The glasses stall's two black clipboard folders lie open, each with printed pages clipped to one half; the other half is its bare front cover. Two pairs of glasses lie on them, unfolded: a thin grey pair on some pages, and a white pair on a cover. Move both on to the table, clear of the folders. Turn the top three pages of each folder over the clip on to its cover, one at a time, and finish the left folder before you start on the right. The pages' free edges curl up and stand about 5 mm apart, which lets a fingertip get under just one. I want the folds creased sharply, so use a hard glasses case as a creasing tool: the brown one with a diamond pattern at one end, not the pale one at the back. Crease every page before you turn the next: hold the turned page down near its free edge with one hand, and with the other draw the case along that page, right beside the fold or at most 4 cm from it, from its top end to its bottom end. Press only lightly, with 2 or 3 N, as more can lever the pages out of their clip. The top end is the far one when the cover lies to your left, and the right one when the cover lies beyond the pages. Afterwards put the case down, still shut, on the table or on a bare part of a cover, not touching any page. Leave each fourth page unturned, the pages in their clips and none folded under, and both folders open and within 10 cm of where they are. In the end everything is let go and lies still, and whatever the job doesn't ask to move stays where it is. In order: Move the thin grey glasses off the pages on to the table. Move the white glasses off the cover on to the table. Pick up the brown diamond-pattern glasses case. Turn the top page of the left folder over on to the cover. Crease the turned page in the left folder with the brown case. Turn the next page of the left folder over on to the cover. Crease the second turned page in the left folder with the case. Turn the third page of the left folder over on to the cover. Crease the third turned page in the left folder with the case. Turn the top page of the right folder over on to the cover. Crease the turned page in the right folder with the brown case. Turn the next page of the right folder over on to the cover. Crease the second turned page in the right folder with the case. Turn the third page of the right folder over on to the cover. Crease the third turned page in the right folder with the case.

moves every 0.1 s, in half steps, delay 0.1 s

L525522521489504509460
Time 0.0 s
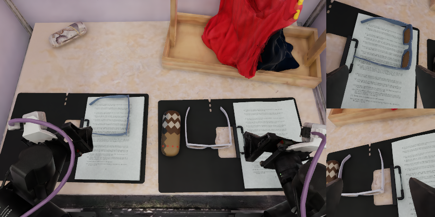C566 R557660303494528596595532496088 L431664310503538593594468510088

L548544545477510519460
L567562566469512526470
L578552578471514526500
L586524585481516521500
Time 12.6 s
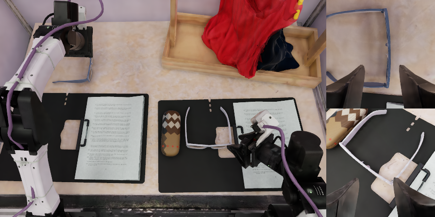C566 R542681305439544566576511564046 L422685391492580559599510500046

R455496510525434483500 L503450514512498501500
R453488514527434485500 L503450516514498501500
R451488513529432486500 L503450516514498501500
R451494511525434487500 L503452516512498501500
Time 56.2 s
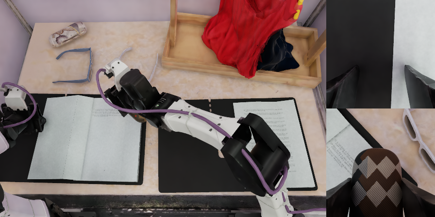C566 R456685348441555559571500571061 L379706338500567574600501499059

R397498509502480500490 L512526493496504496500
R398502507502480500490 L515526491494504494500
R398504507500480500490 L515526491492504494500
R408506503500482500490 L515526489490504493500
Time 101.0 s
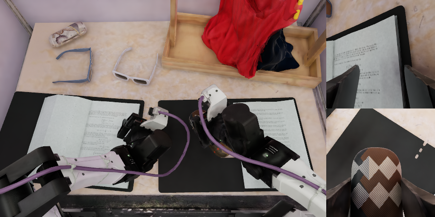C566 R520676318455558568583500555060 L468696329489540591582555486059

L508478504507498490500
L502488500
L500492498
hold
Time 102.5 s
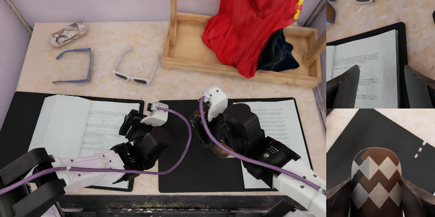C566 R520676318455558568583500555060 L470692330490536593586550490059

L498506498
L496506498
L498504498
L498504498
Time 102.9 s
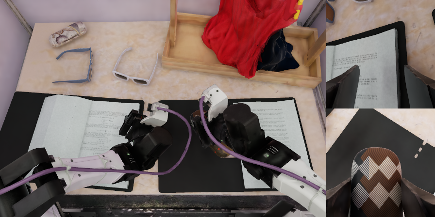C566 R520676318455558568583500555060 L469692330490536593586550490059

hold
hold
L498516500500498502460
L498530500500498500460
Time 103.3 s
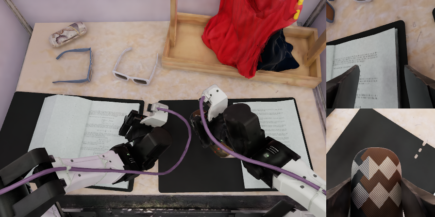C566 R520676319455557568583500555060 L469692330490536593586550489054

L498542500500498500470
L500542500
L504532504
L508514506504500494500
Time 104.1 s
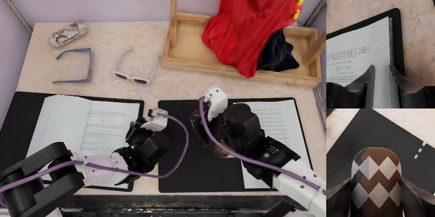C566 R520676319455557568583500555060 L468701329489537592585552489019

L506518504
L506512504
L506504504
L506500504
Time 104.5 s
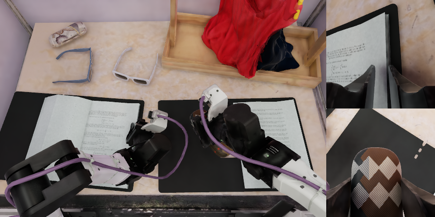C566 R520676319455557568583500555060 L468704329489537592585552489019

L504500504
L504500504
L504500502
hold
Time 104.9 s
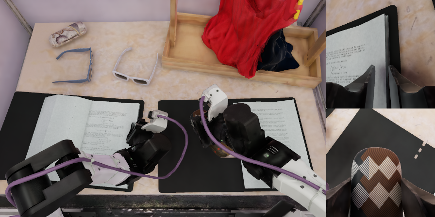C566 R520676319455557568583500555060 L469703330490537593585551489019

hold
hold
L492500506500496500500
L485500509500494500500
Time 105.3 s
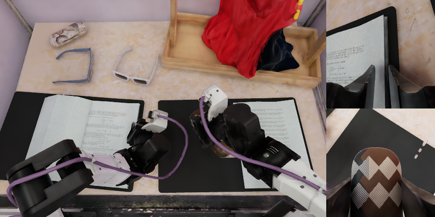C566 R520676319455557568583500555060 L469704330490536593586551489019

L479500515500492500500
L475500517500490500500
L477500517500490502500
L483500511500494500500
L486492507492494506500
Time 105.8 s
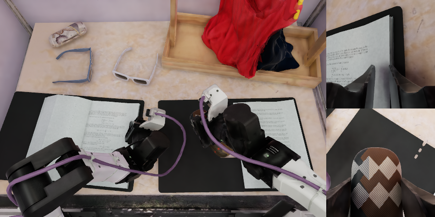C566 R520676319455557568583500555060 L467704331488536592586551491019

L481486509481492511500
L473482513473486517500
L469476514467480516500
L461478510465476516500
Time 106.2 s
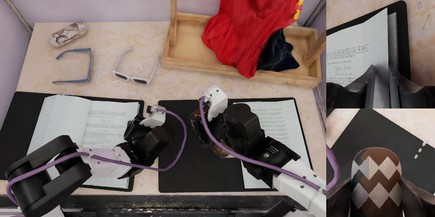C566 R520676319455557568583500555060 L465704332482542589582556490019

L454482504465474518500
L458490496473480515500
L456498492477482513500
L458508490481486511500
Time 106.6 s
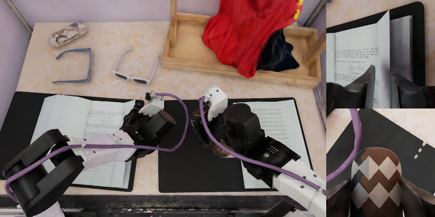C566 R520676319455557568583500555060 L461701335471552581580560490019

L462506496483486509500
L472498503490488505500
L478490505492490502500
L480488507494492502500
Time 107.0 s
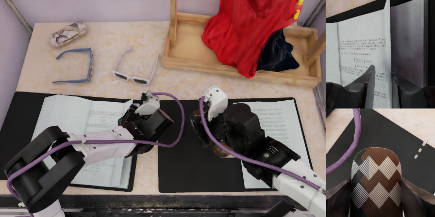C566 R520676319455557568583500555060 L456703333465556575576563489019

L480484507496492500500
L481482509498492500500
L488482507498494500500
L492480508500494500500
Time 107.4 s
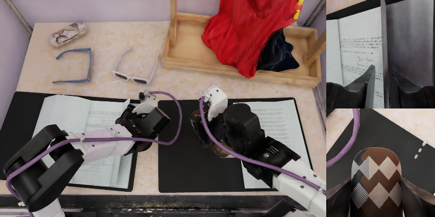C566 R520676319455557568583500555060 L454704333463557573576564488019

L494480508
L496478508
L495478510
L498480508
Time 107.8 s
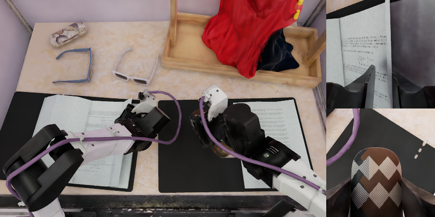C566 R520676319455557568583500555060 L453704333462558572576564488019

L498486506
L498490502
L500492500
L502492502
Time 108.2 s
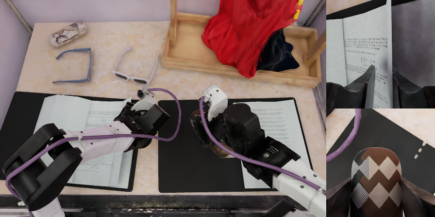C566 R520676319455557568583500555060 L453703334461558572576564489019

L502492502
L502494502
L502496502
hold
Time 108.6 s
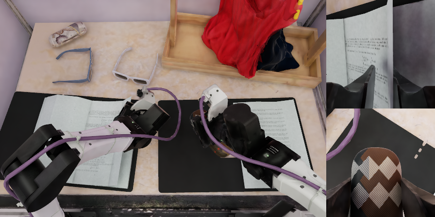C566 R520676319455557568583500555060 L453702334461558572576564490019

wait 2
L500488502500500500492
L500476502500500500492
L494456502500500500494
L484442501
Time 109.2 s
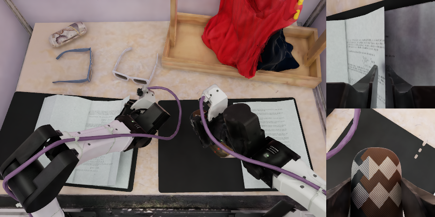C566 R520676319455557568583500555060 L454700334462558572577563490011

L466434500
L452432501
L438436501494502502500
L430440500490504499500
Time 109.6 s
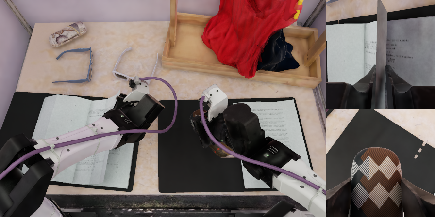C566 R520676319455557568583500555060 L450688336462556574579561495011

L422460498488508497500
L416480494486510495500
L441510489484514499500
L444526495486516497500
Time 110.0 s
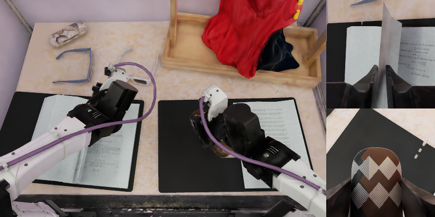C566 R520676319455557568583500555060 L436676337462556574583556499011

L446532501488518493500
L454534502490516495500
L454528506492516492500
L465530510495518490500
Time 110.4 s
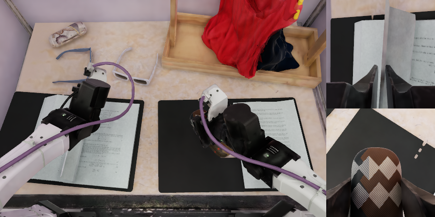C566 R520676319455557568583500555060 L425676337464559572584554497011

L461538510493516488500
L478534507494516492500
L492532508494518492500
L498534508494518492500
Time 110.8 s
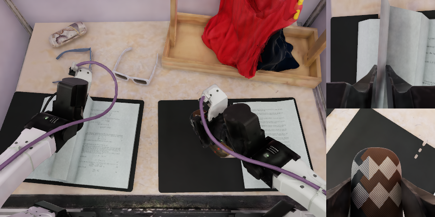C566 R520676319455557568583500555060 L417678337468561572587550496011

L490534507494514492500
L490534505494512494500
L496532504496514494500
L500530504496514494500
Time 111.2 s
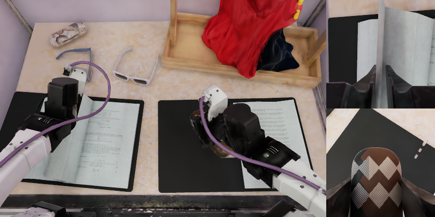C566 R520676319455557568583500555060 L414679338471563572588547495011

L498530504496512494500
L498528506496512494500
L500528504496512494500
L506528502496512496500
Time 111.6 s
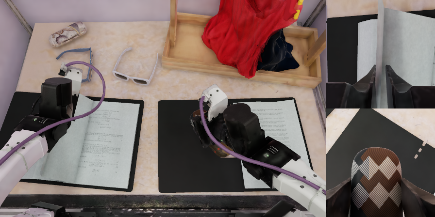C566 R520676319455557568583500555060 L411680338472564572589545494011

L510526501498512498500
L512524501498512498500
L512524501498512498500
L512522503498512498500
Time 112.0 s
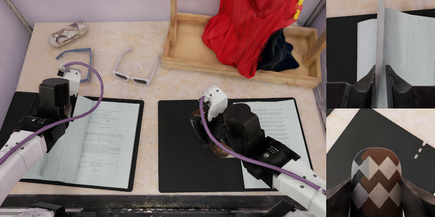C566 R520676319455557568583500555060 L411681338473564572589544494011

L512522503498510498500
L508520500496508498500
L506512502
L504508502
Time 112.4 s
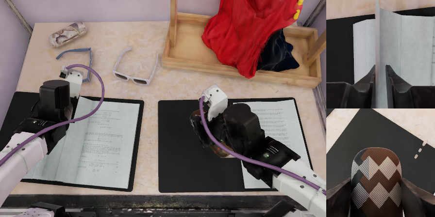C566 R520676319455557568583500555060 L412682338477564573590543490011

L502508500
L500508498
L498508498
L498506498
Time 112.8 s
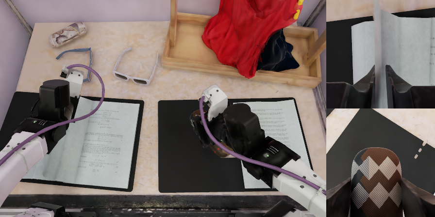C566 R520676319455557568583500555060 L413683339478565573590543489011

L498504498
hold
hold
hold
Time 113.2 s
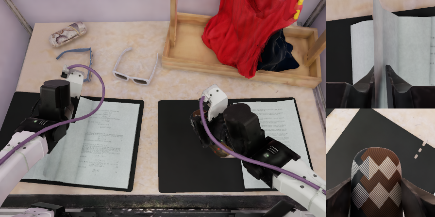C566 R520676319455557568583500555060 L413683339478565573590543489011

hold
hold
R472502509500498500490 L484502491500500494540
R443506519500494500490 L471504486501500486540
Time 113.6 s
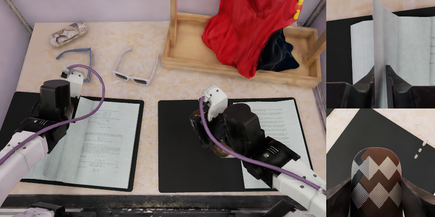C566 R520676319455558568583500555060 L413684339478565573590543489016

R418506530500490500490 L459502480501500478538
R424486528506492504490 L477490489505504480511
R420468536511494511490 L484484493507508480507
R416462540513496513490 L489490489505512478500
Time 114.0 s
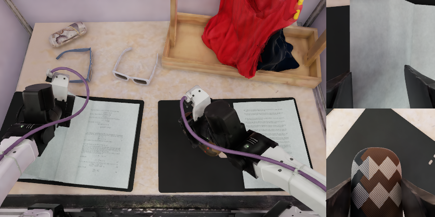C566 R512682320454563562580500560060 L405685336479567571593536493059

R401468545511494513490 L477498483501510474500
R418474536507496510490 L485496487503510480500
R420474534507496510490 L491498483503512480500
R416472534507496510490 L495504476501514478500
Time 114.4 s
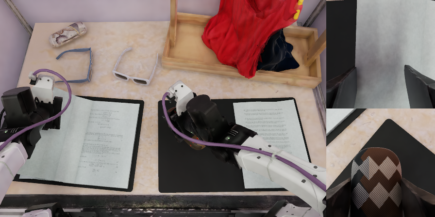C566 R501683325450562561577500563060 L399686334485568572596527495059

R400472539509494511490 L484508467501512476500
R416476530507494510490 L491504476503510480500
R420478528508494508490 L497508474503514482500
R418476530508496508490 L499510472503514482500
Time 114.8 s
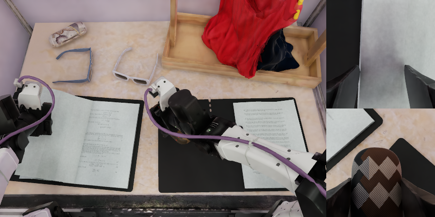C566 R490684329447561559575500567060 L394688329491569571598517495059

R400476537507492510490 L488514463503512480500
R415476526508494508490 L493508472503512484500
R419480524506494508490 L497510476505514484500
R415480524506492508490 L499512476505516484500
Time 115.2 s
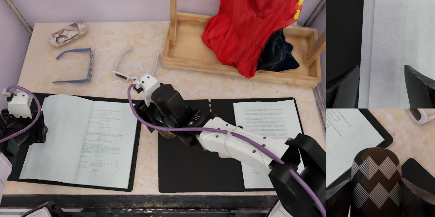C566 R479685333445560558572500569060 L389691324496570571599510496059

R400478531506492508490 L490518469505514482500
R419484522504492506490 L495514478505512486500
R419488516502490504490 L499520486503514488500
R419488516502490504490 L498526492503516488500
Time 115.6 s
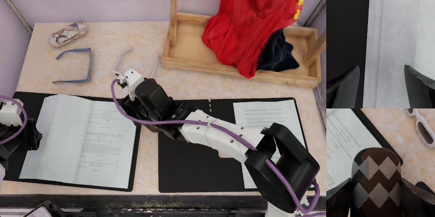C566 R468685338442557557570500571060 L384694319500569572600504496059

R403488521502488504490 L487532489503514488500
R421492510502488502490 L490524493504512492500
R424500504500488500490 L498522502508512496500
R422500504498486498490 L503522510510514499500
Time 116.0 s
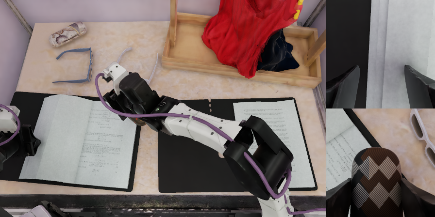C566 R456685344439555557568500573060 L381700316504571570600499495059

R405496513500484500490 L497532512508510498500
R424496504500486500490 L499526510506510496500
R428504498498486498490 L504526508506508498500
R426508498496484496490 L504526508508508500500
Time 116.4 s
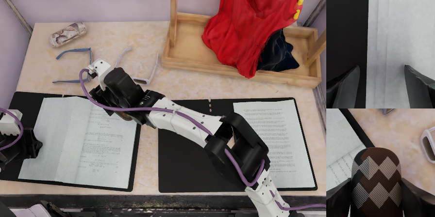C566 R445686348437554555566500575060 L380705316506570571600498493059

R409504509498484498490 L506534506508508500500
R432504498498486498490 L508534498502506498500
R453524487496488494490 L515534489496504496500
R469534484494490492490 L519534479488502493500
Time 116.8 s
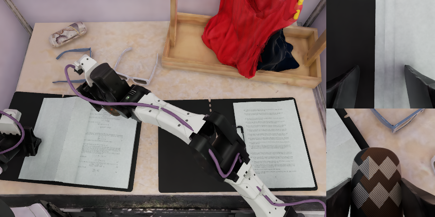C566 R435688352434554553563500578060 L378705320506564577600502490059

R464530492496490494490 L521534475486502493500
R468524492496492496490 L521536473484502491500
R475520487496492496490 L521536473484502491500
R479514485496492496490 L521536473484502491500
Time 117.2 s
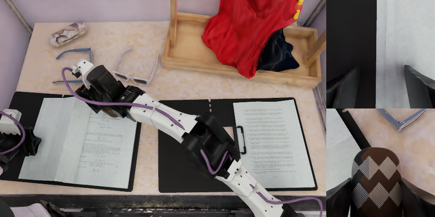C566 R432695354435557551562500579060 L378705321506563578599503490059

R479506487498494498490 L521536473484502491500
R479502487498494498490 L522536471484502491500
R481504487498494498490 L522534471484502491500
R481506487498494498490 L522536471484502491500
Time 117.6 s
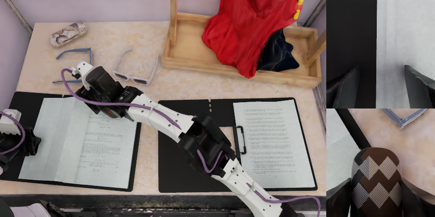C566 R431698354436559550562500579060 L378705321506562578599502490059

R483508487498494498490 L522534471484502493500
R483504485498494498490 L522534471484502493500
R485498483500494498490 L522534471482502493500
R485490483500494500490 L522536471482502493500
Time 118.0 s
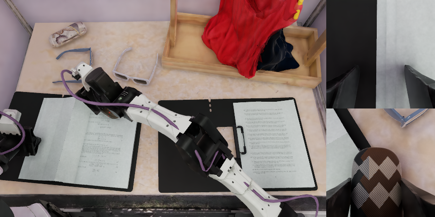C566 R431701355437560549562500579060 L378705321506562578599502490059

R485486483500494500490 L522534471484502493500
R485486483500494500490 L522534471484502491500
R485486483500494500490 L522534471484502491500
R485486485500494502490 L522534471482502493500
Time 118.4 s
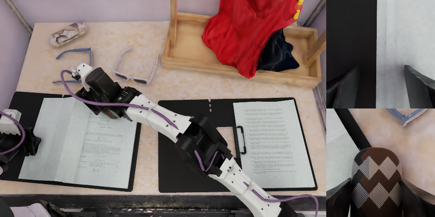C566 R430701354437560549561500579060 L378705321506562578599502490059

R489492487 L522536471482502493500
R494498492 L522536471482502493500
L522534471484502491500
R502498504 L522534471484502491500
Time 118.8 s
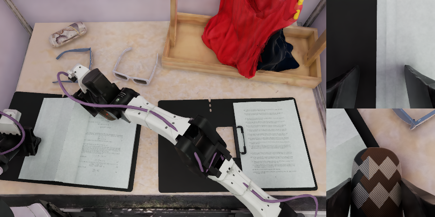C566 R428700352435560547559501581060 L378705321506562578599502490059

R502498504 L522534471484502493500
R502498504 L522534471482502493500
R502498504 L522534471482502493500
R502498504 L522536471482502493500
R502498504 L522534471484502491500
R502498504 L524534471484502491500
R502498504 L522534471484502491500
R502498504 L522536471482502493500
R502498504 L522534471482502493500
L522534471482502493500
R498508502 L522536471482502491500
R496520502 L522534471484502491500
R494530502 L524534471484502491500
R492542502 L522536471482502493500
R490548501 L522536471482502493500
